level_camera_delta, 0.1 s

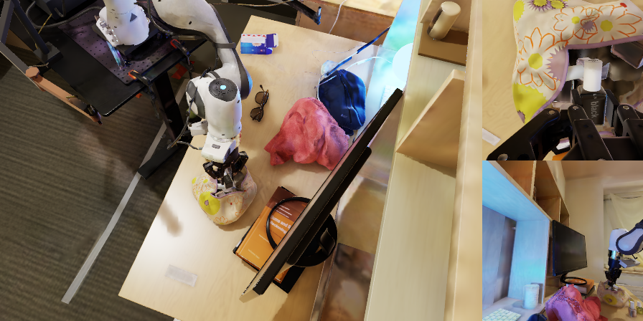R -54 1031 462, -1 97 -25, 92 11 38, 28. Camera 1138, -1 89 45, 100 1 0

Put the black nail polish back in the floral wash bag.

R507516485497500499482
